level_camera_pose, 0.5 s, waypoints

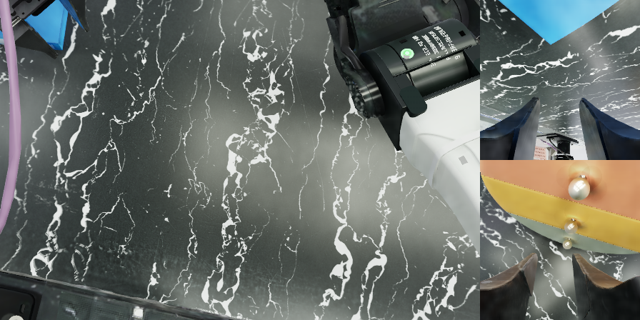R 227 592 239, 76 36 54, 58 -1 -81, 39. L -199 686 238, 8 99 -12, 72 3 70, 40. Camera 767, 0 99 13, 100 0 0
R557648310576536554558499419039 L450671309508599488572503570040

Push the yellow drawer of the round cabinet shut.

done
